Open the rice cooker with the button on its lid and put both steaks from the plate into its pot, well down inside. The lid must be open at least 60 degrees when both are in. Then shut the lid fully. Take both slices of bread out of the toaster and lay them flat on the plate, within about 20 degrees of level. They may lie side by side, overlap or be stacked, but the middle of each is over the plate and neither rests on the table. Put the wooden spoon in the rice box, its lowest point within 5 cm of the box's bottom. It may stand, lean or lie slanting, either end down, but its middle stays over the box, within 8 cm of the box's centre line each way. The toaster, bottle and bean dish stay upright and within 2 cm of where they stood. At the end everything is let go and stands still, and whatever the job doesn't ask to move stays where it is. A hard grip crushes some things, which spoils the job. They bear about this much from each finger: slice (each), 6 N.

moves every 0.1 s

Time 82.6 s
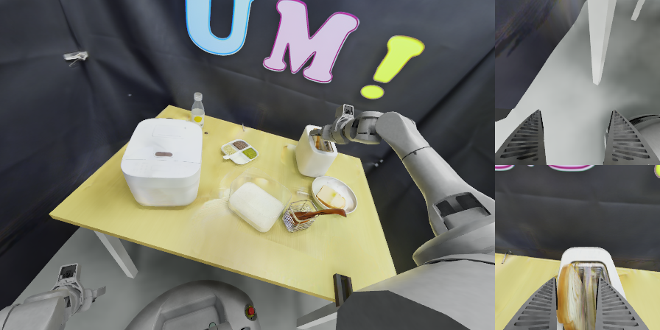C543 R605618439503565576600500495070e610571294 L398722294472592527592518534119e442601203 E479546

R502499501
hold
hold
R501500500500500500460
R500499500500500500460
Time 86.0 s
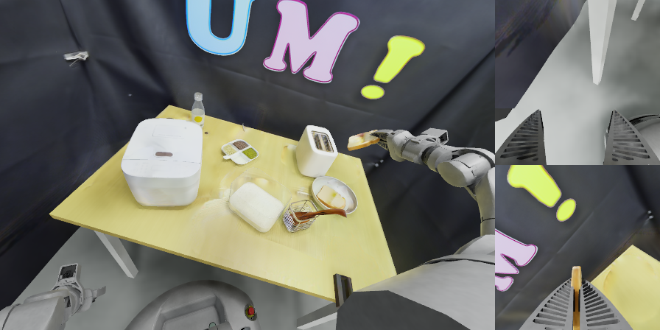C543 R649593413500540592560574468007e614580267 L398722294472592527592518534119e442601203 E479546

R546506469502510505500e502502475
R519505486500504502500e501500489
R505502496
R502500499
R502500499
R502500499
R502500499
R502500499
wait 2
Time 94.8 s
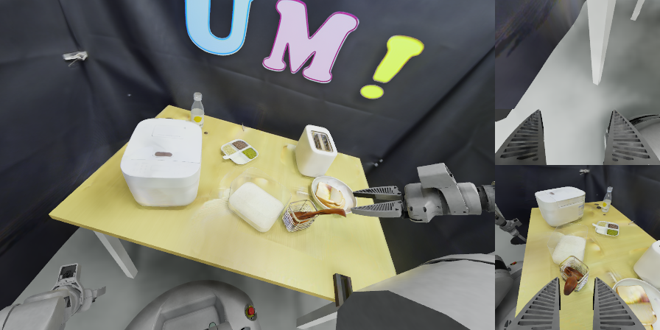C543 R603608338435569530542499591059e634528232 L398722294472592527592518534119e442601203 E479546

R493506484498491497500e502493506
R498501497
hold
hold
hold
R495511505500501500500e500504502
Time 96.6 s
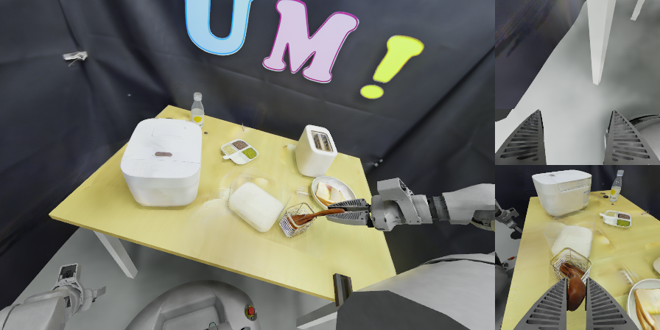C543 R593627340436571530542500591031e634534237 L398722294472592527592518534119e442601203 E479546

R499498500500500500470
R500498501500500500470
R501499500500500500470
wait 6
R501500502500502500490
R502499503501503500490
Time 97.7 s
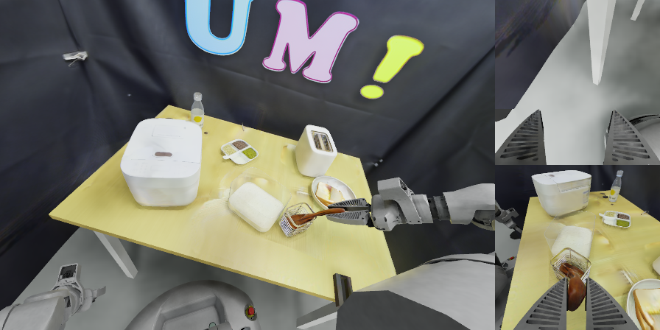C543 R593626341437571531543499590031e634534236 L398722294472592527592518534119e442601203 E479546

R502499503501503500490
R502499502501503500490
R502499503501503500490
R502499503500503500490
R501499503500503500490
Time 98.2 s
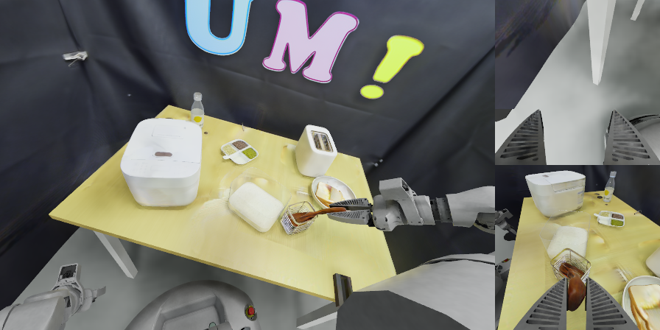C543 R594626342438571534547498588031e634533234 L398722294472592527592518534119e442601203 E479546

R501499503
R502499502501503500490
R501499502
R501499502
R501499502500502500490
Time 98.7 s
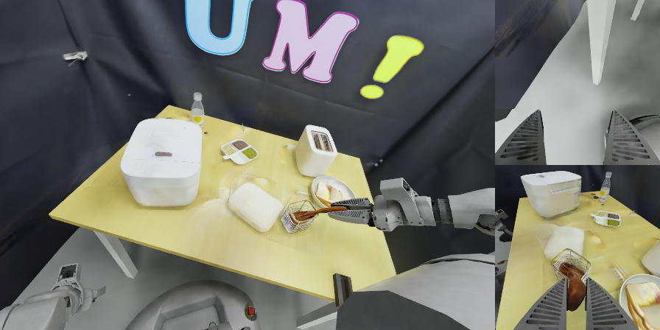C543 R595625342440571537549497587031e633533233 L398722294472592527592518534119e442601203 E479546

R502499503501503500490
R502499503
R501500502500503500490
R500500502
hold
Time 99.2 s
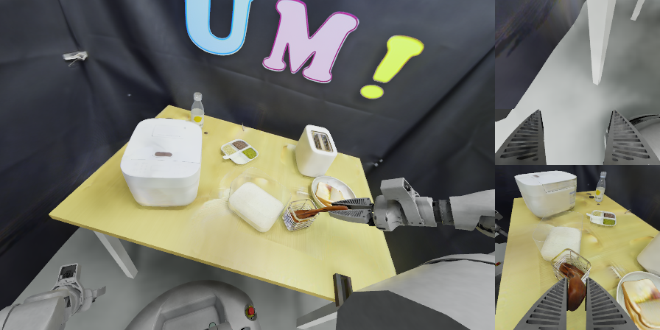C543 R596625343441571539553496585031e633532231 L398722294472592527592518534119e442601203 E479546

hold
hold
hold
R500494501
R500488500
R499486498
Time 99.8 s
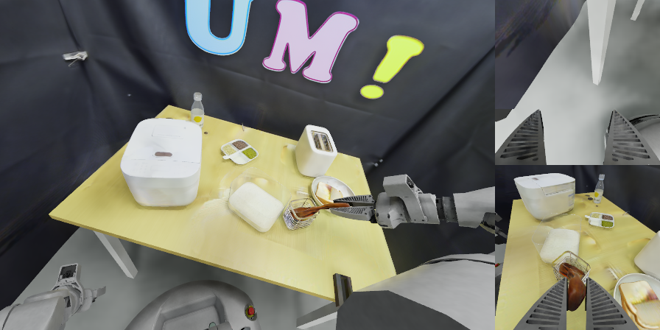C543 R596622344442571540553496585031e633531231 L398722294472592527592518534119e442601203 E479546

R499487497
R499487497
R499487498
R499488498
R500488498
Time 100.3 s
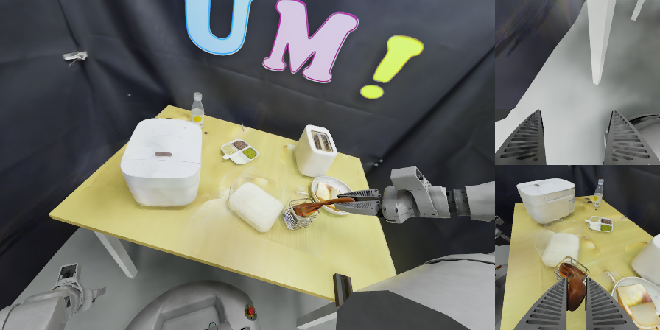C543 R596614344442571540553496585031e633528229 L398722294472592527592518534119e442601203 E479546

R500487497
R499486497
R499487498
R499487498
R499487498
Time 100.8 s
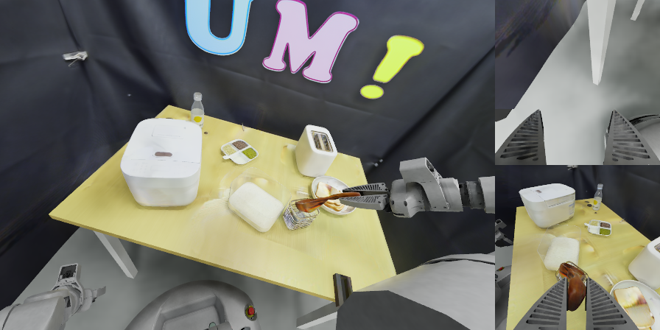C543 R596607344442571540553496585031e633525227 L398722294472592527592518534119e442601203 E479546

R499488498
R500488498
R500487497
R499486497
R499486498
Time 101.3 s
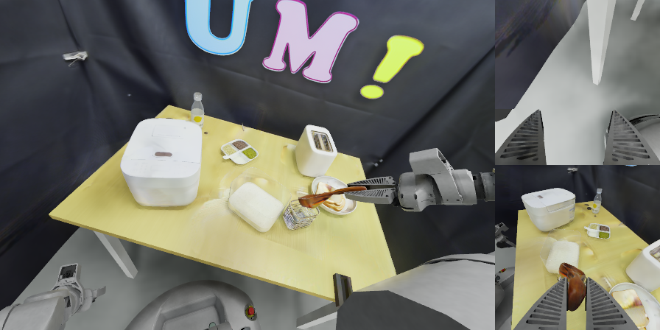C543 R596600343442571540553496585031e632523226 L398722294472592527592518534119e442601203 E479546

R499487498
R499487498
R500488498
R500494498
R499499498
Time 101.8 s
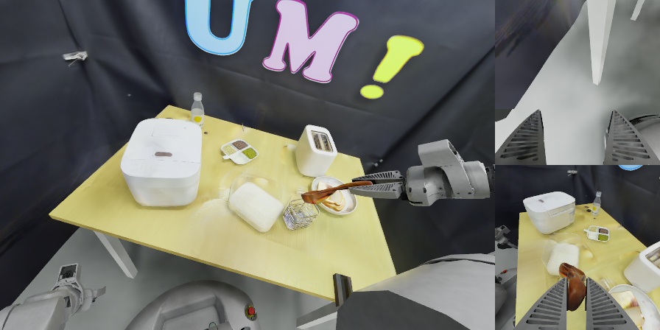C543 R596594343442571540553496585031e632522226 L398722294472592527592518534119e442601203 E479546

hold
hold
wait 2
R469499509503499506490e501511504
R412493524506497516490e503531512
R397488525506496517490e504536517
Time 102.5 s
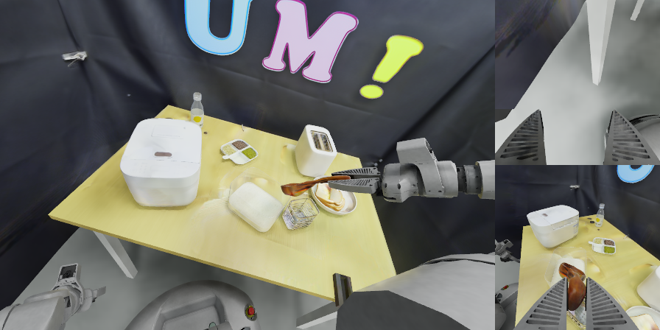C543 R576594347432561541552500585031e632526227 L398722294472592527592518534119e442601203 E479546

R441489513504496509490e502520511
R484495504502499502490
R499499502
R499499502
hold
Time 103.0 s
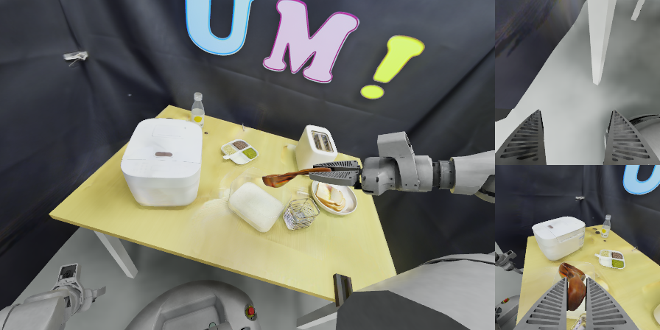C543 R566592349429557542551500586031e633531230 L398722294472592527592518534119e442601203 E479546

hold
R492507507500501502490e500509505
R477522516498504504490e501521515
R474524518498504503490e501523518
R483510510e501513511
R494500503
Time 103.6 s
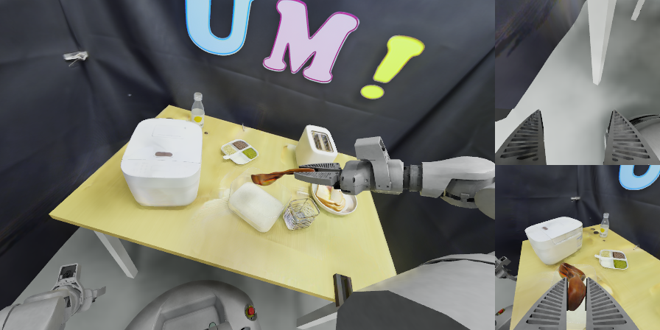C543 R559599354429555544554504584031e633538234 L398722294472592527592518534119e442601203 E479546

hold
hold
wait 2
R501508502e500503503
R502525506e500508507
R503543508501500501490e499513511
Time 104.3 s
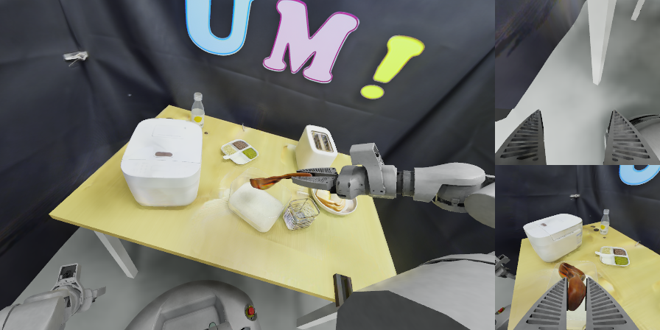C543 R559607355428555543555506584031e633540236 L398722294472592527592518534119e442601203 E479546

R502553505e499514512
R502551501502499499490e499512512
R500533500e499508509
R499511502e500504505
R500500503
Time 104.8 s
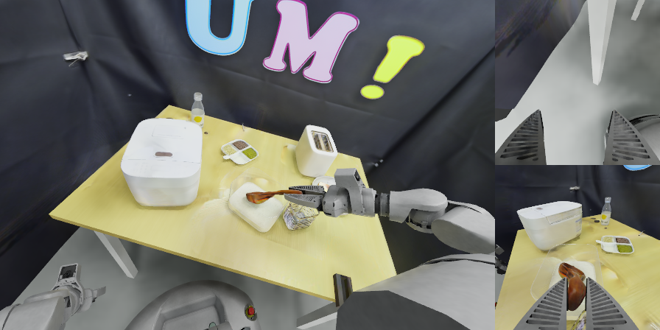C543 R559625354428555543554505584031e632544239 L398722294472592527592518534119e442601203 E479546

hold
hold
hold
R499499500500499499522
R500499500500500499522
R500500500500500500520
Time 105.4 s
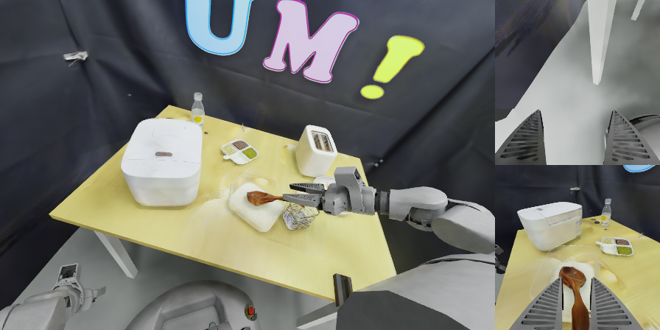C543 R559624355428555544554504584049e633544240 L398722294472592527592518534119e442601203 E479546

R501502499
hold
hold
R503493499e500498497
R512476497500500501500e500493489
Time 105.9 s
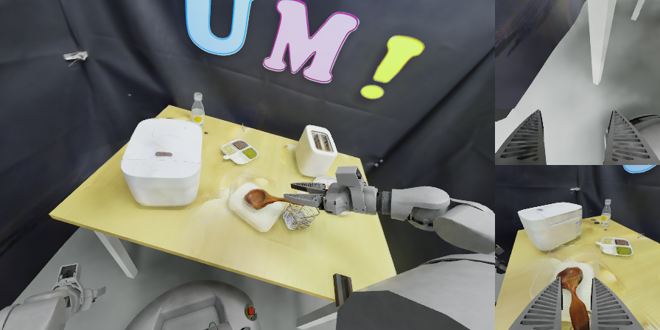C543 R560621355428554543554503584051e632543238 L398722294472592527592518534119e442601203 E479546

R524458492500502502500e499486479
R531447485499502502500e498480471
R533447479e497477470
R529456478498501499500e496478474
R519473483e496484482
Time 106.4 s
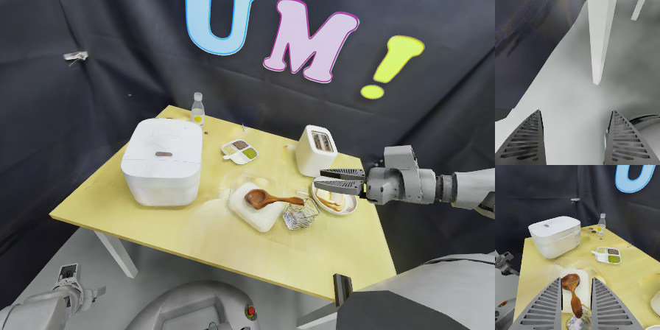C543 R574596348428554544554503584051e632535227 L398722294472592527592518534119e442601203 E479546

R508490491e498492491
R502498497
hold
hold
hold
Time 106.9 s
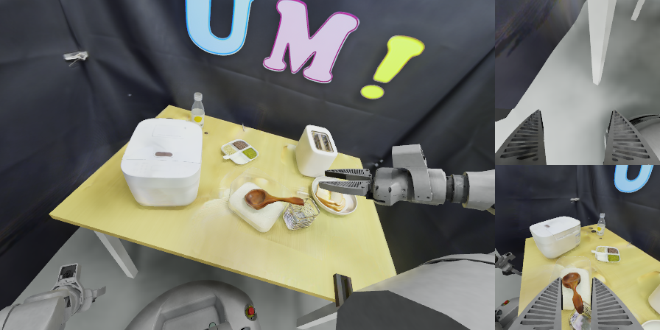C543 R575595347428554544554504584051e631533225 L398722294472592527592518534119e442601203 E479546

hold
hold
hold
hold
hold
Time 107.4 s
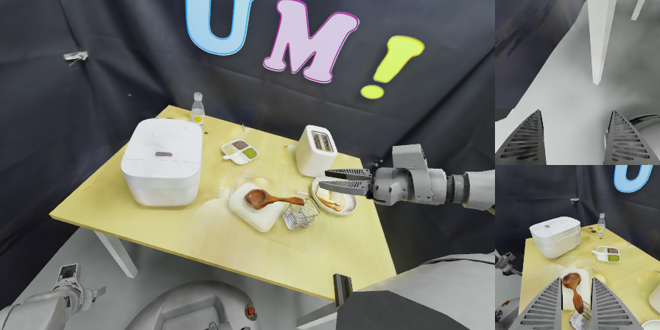C543 R575595347428554544554504584051e631533225 L398722294472592527592518534119e442601203 E479546

hold
hold
hold
hold
hold
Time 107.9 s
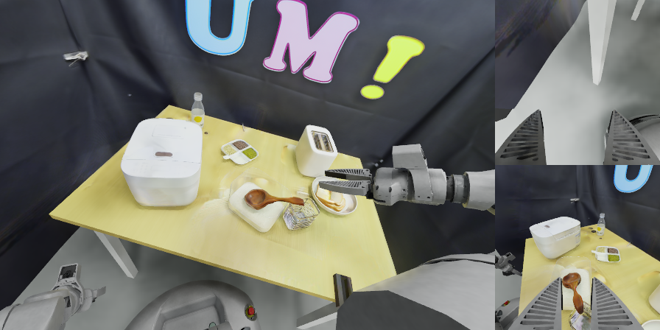C543 R575595347428554544554504584051e631533225 L398722294472592527592518534119e442601203 E479546

hold
hold
hold
hold
hold
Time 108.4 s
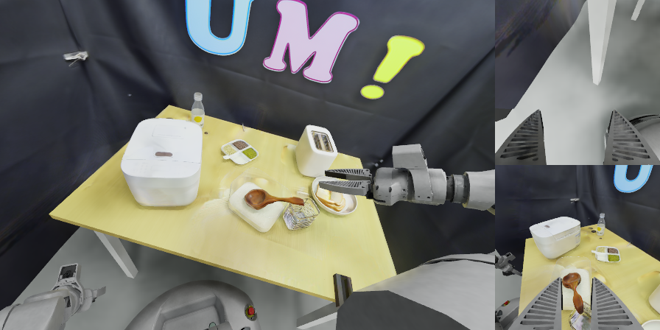C543 R575595347428554544554504584051e631533225 L398722294472592527592518534119e442601203 E479546

done
